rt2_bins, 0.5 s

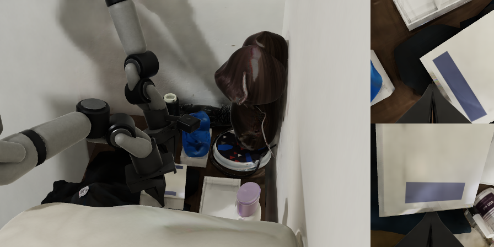R 438 -97 102, 27 -7 -96, 93 28 24, 0. L 428 95 54, 32 -31 -90, -46 -87 14, 0. Camera 597 -948 934, -10 80 -59, 99 13 0

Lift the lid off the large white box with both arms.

0 127 128 128 128 128 128 255 166 109 149 132 127 125 255
